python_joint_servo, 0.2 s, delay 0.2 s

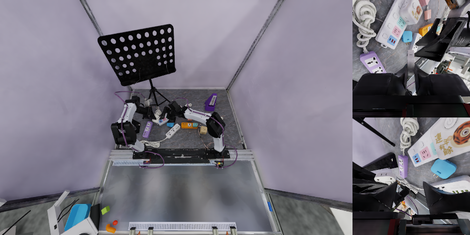R joints 50 115 89 -22 -13 63, 277 142 127, 22 65 -73, -5 -74 -67, 79. L joints 7 91 72 -67 45 15, 270 223 169, 13 -70 -70, -22 -71 66, 16. Camera -151 35 941, 48 0 -88, 0 -100 -1
right.servo_j([0.869, 2.013, 1.550, -0.381, -0.227, 1.108])
right.gripper.move(0.079)
left.servo_j([0.117, 1.584, 1.265, -1.177, 0.777, 0.262])
left.gripper.move(0.016)

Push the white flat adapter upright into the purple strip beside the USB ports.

right.servo_j([0.869, 2.024, 1.546, -0.390, -0.228, 1.109])
left.servo_j([0.117, 1.584, 1.265, -1.182, 0.788, 0.263])
left.gripper.move(0.001)
